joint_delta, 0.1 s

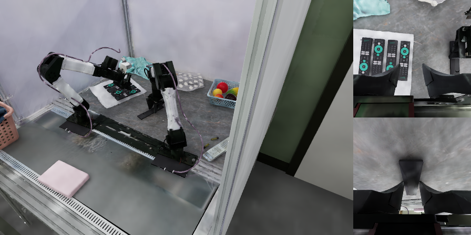R joints 43 126 95 -59 -1 64, 273 -11 14, 0 0 -100, -37 -93 0, 44. L joints -19 68 35 -6 2 2, 310 198 103, 73 -28 -62, -36 -93 0, 70. Camera -712 -644 902, 70 33 -64, 43 -90 0

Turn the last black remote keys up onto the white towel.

R499476498499497499456 L518505514486534486501
